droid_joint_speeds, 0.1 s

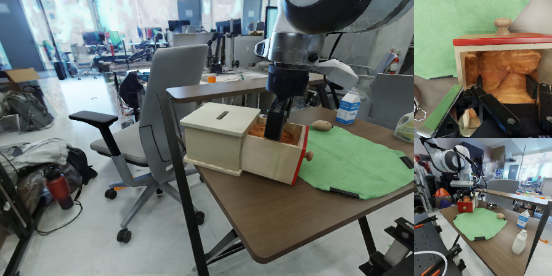R joints 20 35 -3 -116 7 155 -32, 585 178 64, 5 5 -100, -68 74 0, 64. Camera 265 454 281, 84 -31 -46, -36 -93 -2

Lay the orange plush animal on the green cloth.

[0.00, 0.00, 0.00, 0.00, 0.00, 0.00, 0.00, 0.33]
